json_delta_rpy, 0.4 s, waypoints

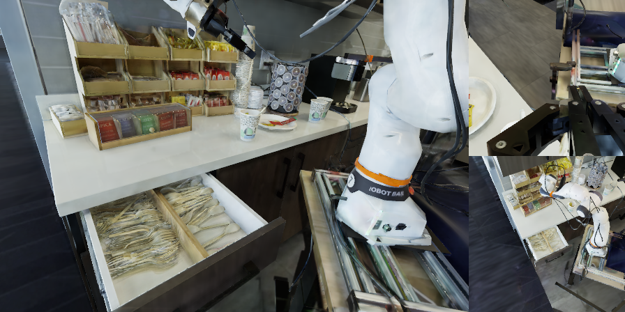R 360 -261 327, -84 -11 -52, -13 99 0, 6. Camera 301 515 361, 9 -89 -46, -98 -15 9

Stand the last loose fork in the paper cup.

{"arm": {"position": {"x": -4.4, "y": -77.3, "z": -6.9}, "rotation": {"roll": -0.5, "pitch": 6.8, "yaw": -1.0}, "grip": 0.00}}
